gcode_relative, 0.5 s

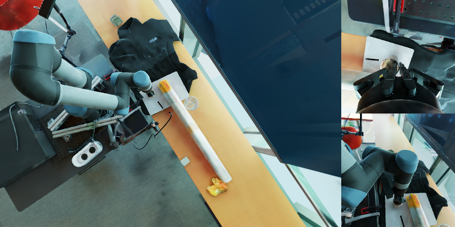R 379 -93 101, 0 1 -100, -18 98 1, 8. Camera 367 -390 1302, 5 8 -100, 85 -53 0

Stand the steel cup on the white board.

G91 G1 X0.2 Y-0.1 Z-3.1 A0.0 B0.0 C0.0 S23.5
